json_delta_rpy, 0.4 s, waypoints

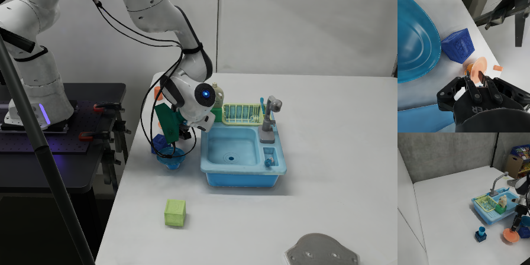R 424 57 58, -33 57 -75, -37 66 66, 33. Camera 536 -1041 846, -2 81 -59, 100 2 0

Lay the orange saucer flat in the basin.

{"arm": {"position": {"x": -0.6, "y": 0.2, "z": -2.3}, "rotation": {"roll": -0.7, "pitch": -1.2, "yaw": -0.1}, "grip": 0.38}}
